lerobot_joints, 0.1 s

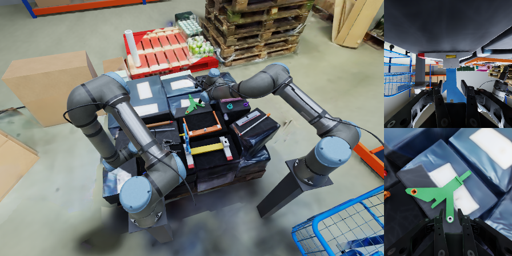R joints -61 -165 -54 -36 99 -24, 812 -57 52, 16 26 -95, 81 -59 -2, 40. L joints -61 -151 -126 -58 32 -21, 386 201 90, 1 -97 -24, 100 1 1, 52. Camera -264 245 1146, 59 -12 -79, -22 -98 -1
{"right_j1.pos": -61.2, "right_j2.pos": -165.5, "right_j3.pos": -54.4, "right_j4.pos": -36.1, "right_j5.pos": 98.8, "right_j6.pos": -24.1, "right_grip.pos": 46, "left_j1.pos": -60.9, "left_j2.pos": -151.4, "left_j3.pos": -125.8, "left_j4.pos": -58.1, "left_j5.pos": 31.5, "left_j6.pos": -21.4, "left_grip.pos": 59}

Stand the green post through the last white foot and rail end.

{"right_j1.pos": -61.0, "right_j2.pos": -166.9, "right_j3.pos": -52.7, "right_j4.pos": -36.6, "right_j5.pos": 98.8, "right_j6.pos": -23.5, "right_grip.pos": 46, "left_j1.pos": -60.9, "left_j2.pos": -151.4, "left_j3.pos": -125.8, "left_j4.pos": -58.1, "left_j5.pos": 31.5, "left_j6.pos": -21.4, "left_grip.pos": 59}
